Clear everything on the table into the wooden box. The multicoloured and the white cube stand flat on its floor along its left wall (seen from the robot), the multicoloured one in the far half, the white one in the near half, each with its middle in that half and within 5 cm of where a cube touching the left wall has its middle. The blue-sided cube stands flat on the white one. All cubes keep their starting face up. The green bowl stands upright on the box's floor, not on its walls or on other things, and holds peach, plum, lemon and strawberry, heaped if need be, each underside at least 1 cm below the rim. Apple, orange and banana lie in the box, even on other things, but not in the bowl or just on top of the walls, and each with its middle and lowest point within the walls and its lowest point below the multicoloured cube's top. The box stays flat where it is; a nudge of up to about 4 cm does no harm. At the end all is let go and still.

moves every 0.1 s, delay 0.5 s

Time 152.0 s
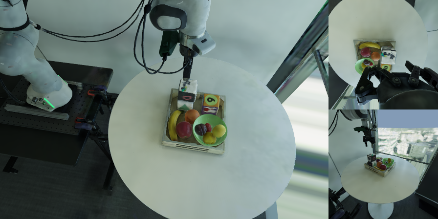C558 R523660392501600501515499599088e406558399

hold
hold
hold
R502501500
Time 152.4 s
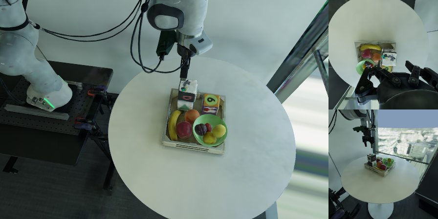C558 R520660392500600500516500599088e405557399

R502501500
R502501500
R502501500
R502501500
R502501500
R502501500
R502501500
R502501500
R502501500
R502500500
R502500500
R502500500
R502499500
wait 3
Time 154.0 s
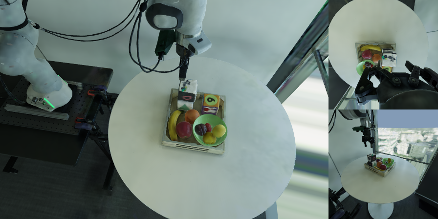C558 R519660392500600500516500599088e404557399

hold
hold
hold
hold
hold
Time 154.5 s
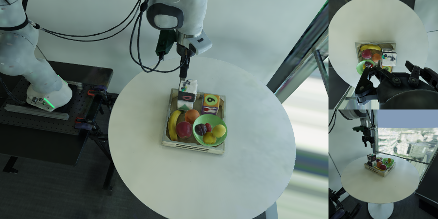C558 R520659392500600500516500599088e404557399

hold
hold
hold
hold
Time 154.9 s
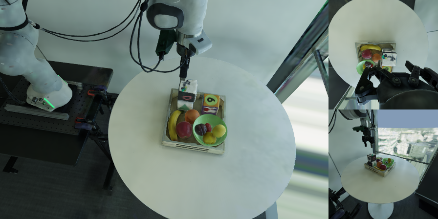C558 R520659392500600500516500599088e404557399

hold
hold
hold
hold
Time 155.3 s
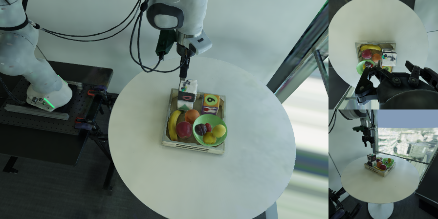C558 R520659392500600500516500599088e404557399

done
